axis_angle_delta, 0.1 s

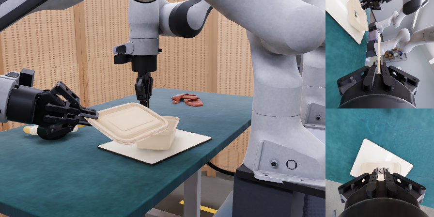R 386 266 115, 0 0 -100, 40 -92 0, 17. L 298 575 160, -68 -69 -25, -35 1 94, 8. Camera -232 1062 340, 56 -80 -22, -82 -57 0

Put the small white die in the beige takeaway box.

right position: -2.4 0.5 -1.2; rotation: 0.04 -0.35 0.94 1.6; gripper: 0.0
left rotation: 0.59 -0.35 0.73 0.1; gripper: 0.0
